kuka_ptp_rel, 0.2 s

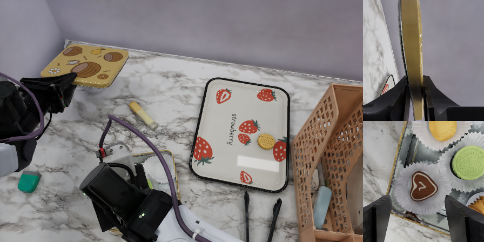R joints 67 118 92 -26 13 27, 216 164 94, 42 47 -77, 62 -78 -14, 64. L joints 15 94 45 38 15 -88, 471 358 190, 98 1 -20, 20 1 98, 12. Camera 49 -7 752, 53 10 -84, 19 -98 0

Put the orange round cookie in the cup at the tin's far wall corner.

R: PTP_REL {A1 -2.80, A2 -2.38, A3 -2.92, A4 1.07, A5 -0.17, A6 -0.88}
L: GRIP(0.0)
